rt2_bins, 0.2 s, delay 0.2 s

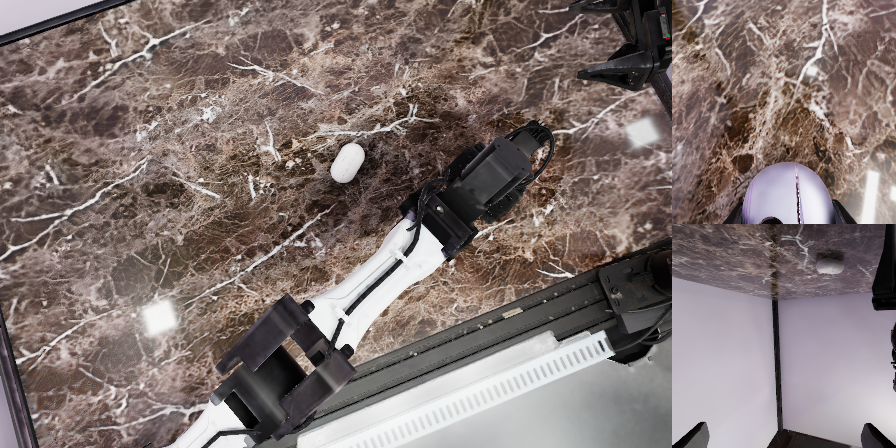R 330 -330 193, 32 89 -34, -94 34 3, 89. L 240 -227 36, 27 -70 -66, -93 -36 0, 48. Camera 126 91 766, 17 -7 -98, -37 -93 0

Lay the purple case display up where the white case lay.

0 128 128 128 128 128 128 15 128 128 128 128 128 128 136
